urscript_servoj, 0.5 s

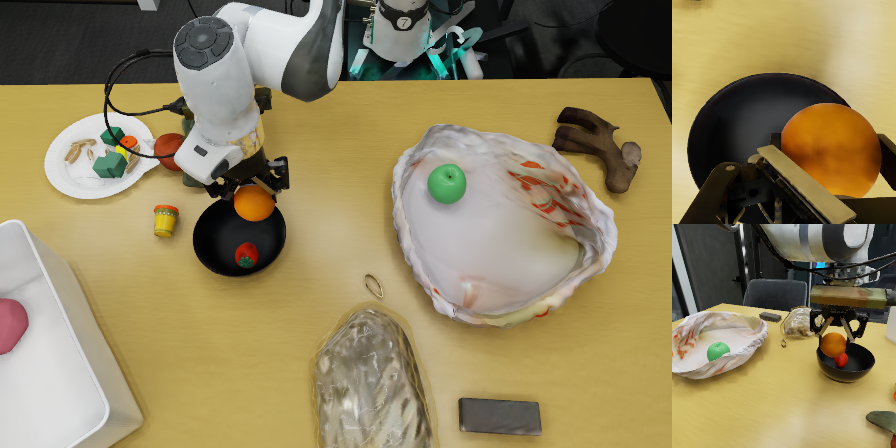R joints -47 23 22 -106 -11 130 -29, 570 -285 115, 2 2 -100, -16 99 1, 65. Camera 985 -129 818, -47 -1 -88, -3 100 0
servoj([-0.8275, 0.4093, 0.3915, -1.8555, -0.1976, 2.2620, -0.5147])
rq_move(58)

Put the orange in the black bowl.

servoj([-0.8180, 0.5438, 0.3501, -1.7564, -0.2627, 2.2802, -0.5322])
rq_move(181)
